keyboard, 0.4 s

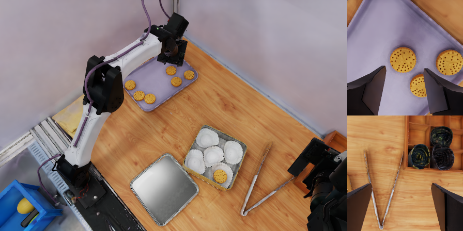R 361 490 82, 63 57 53, 73 -19 -66, 86. L -5 693 589, 13 83 54, 97 1 -24, 56. Camera 764, 0 90 43, 100 0 0

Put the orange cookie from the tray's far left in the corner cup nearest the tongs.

L> a3 f34 w4 i1 q1 z10
